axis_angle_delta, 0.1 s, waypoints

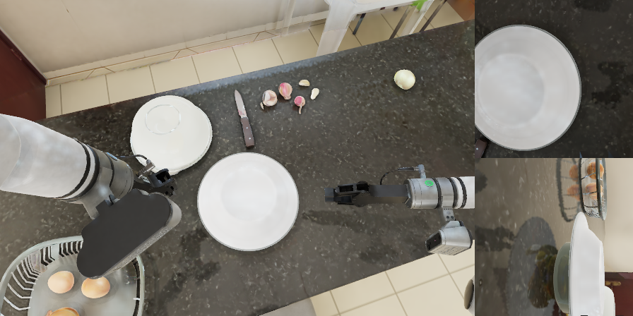R 308 -176 89, 35 90 -28, 13 25 96, 27. L 368 135 185, 11 -22 -97, -31 92 -25, 23. Camera 199 57 645, 40 -12 -91, -29 -96 0

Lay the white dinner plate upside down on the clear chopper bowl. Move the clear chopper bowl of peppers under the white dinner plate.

right position: -0.2 -0.8 3.2; rotation: -0.98 0.00 0.18 3.8; gripper: 2.8
left position: 0.0 0.0 -0.1; rotation: -0.51 -0.25 0.82 0.6; gripper: 2.4
